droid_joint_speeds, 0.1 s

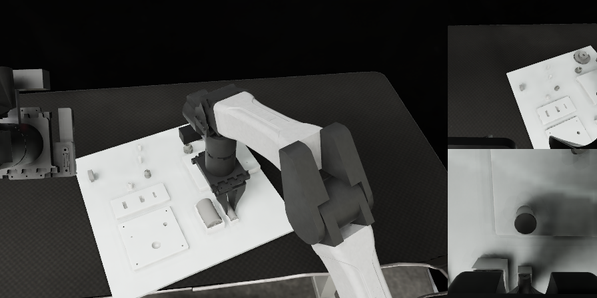R joints 29 136 118 -69 0 6, 376 -41 29, 5 2 -100, 38 -92 0, 12. L joints 1 73 71 -41 1 1, 341 255 213, 74 0 -68, 0 -100 0, 74. Camera -114 1 711, 69 -4 -72, -6 -100 0

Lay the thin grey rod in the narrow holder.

[-0.01, -0.03, -0.01, -0.07, -0.05, 0.01, 1.00, 0.00, 0.00, 0.00, 0.00, 0.00, 0.00, 0.00]
